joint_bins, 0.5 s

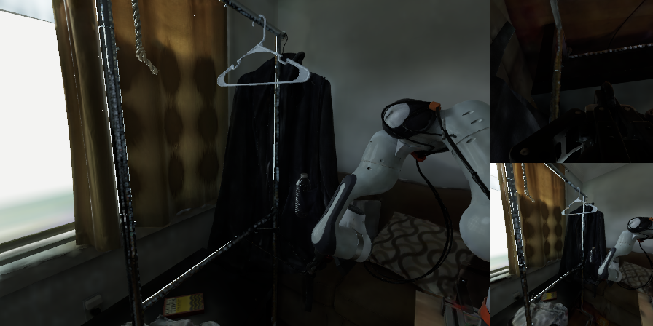R joints -55 47 27 -137 13 204 -45, 490 -230 229, 43 -4 -90, 14 99 2, 6. Camera 185 595 838, 59 -78 -19, -80 -60 -1

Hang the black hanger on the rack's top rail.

185 53 87 97 159 57 138 0
